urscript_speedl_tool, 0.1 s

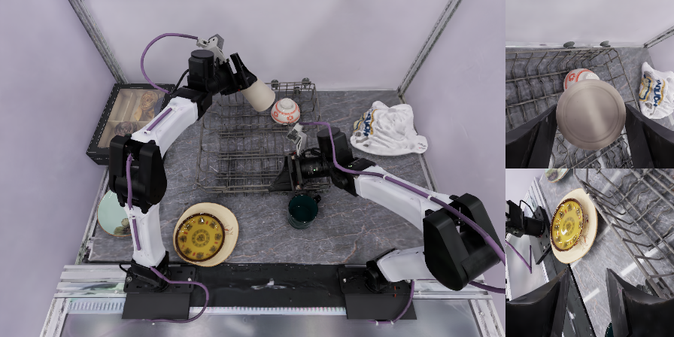R 44 697 343, -91 40 12, 39 69 61, 39. L -44 612 670, 52 31 79, 78 -56 -30, 67. Camera 853, -2 87 49, 100 3 0

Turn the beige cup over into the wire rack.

speedl(in_tool([-0.065, -0.020, -0.018, -0.23, -0.41, -0.52]), a=5) # right
rq_move(137) # right
speedl(in_tool([-0.013, -0.026, 0.110, 0.22, -0.14, 0.68]), a=5) # left
rq_move(176) # left
